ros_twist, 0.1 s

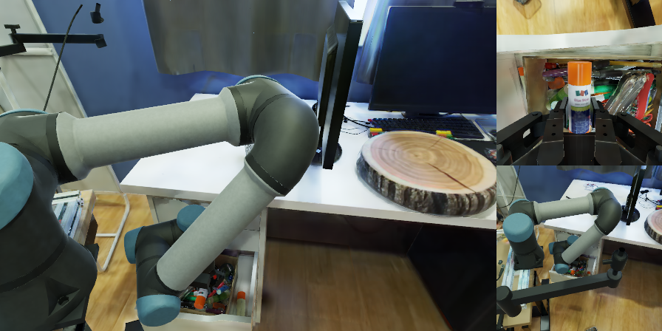R 244 155 -260, 0 1 -100, -90 44 0, 26. Camera 237 -313 490, 23 79 -57, 96 -27 1

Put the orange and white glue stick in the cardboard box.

twist: {linear: {x: -0.002, y: 0.000, z: -0.030}, angular: {x: 0.00, y: 0.00, z: 0.00}}
gripper: {position: 0.000}
